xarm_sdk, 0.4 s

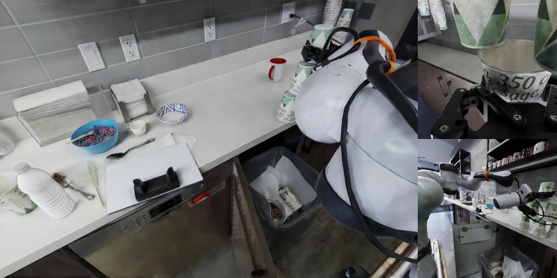R 654 -254 288, 83 -52 21, 53 85 3, 75. Camera 173 502 538, 66 -36 -66, -52 -85 -6
arm.set_servo_cartesian([653.7, -253.9, 287.9, 8.7, 77.6, -23.2])
arm.set_gripper_position(725)

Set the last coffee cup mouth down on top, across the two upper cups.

arm.set_servo_cartesian([653.4, -252.7, 289.8, 7.8, 77.1, -23.7])
arm.set_gripper_position(726)
